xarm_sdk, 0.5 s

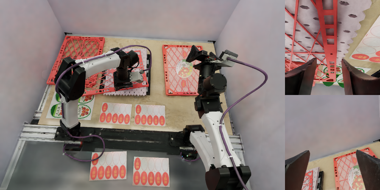R 307 -298 366, 96 -12 27, -2 -94 -34, 89. L 283 102 80, 1 4 -100, -98 -18 -2, 48. Camera -180 -47 867, 46 0 -89, 5 -100 2
right.set_servo_cartesian([307.3, -297.9, 366.4, -51.3, -64.3, -132.8])
right.set_gripper_position(849)
left.set_servo_cartesian([282.5, 101.6, 80.4, -179.1, 2.0, -79.4])
left.set_gripper_position(463)

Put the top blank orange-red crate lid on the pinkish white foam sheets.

left.set_servo_cartesian([281.9, 97.5, 78.4, -180.3, 0.7, -76.9])
left.set_gripper_position(460)
